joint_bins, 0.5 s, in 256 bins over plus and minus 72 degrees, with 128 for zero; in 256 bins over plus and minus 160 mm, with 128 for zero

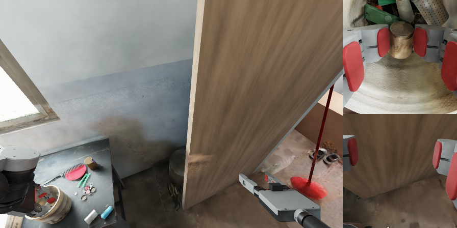R joints -143 87 -120 134 -48 -42 -146, 384 -408 164, 74 0 -67, 1 -100 1, 106. L joints -135 -90 20 -65 35 90 -65, 292 584 56, 6 -14 -99, 85 53 -2, 33. Torso joints 272. Base. Camera 78 3 899, 72 0 -70, 0 -100 0

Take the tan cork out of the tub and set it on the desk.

128 128 128 128 128 128 128 255 127 126 129 125 131 129 127 78 128 128 128 128
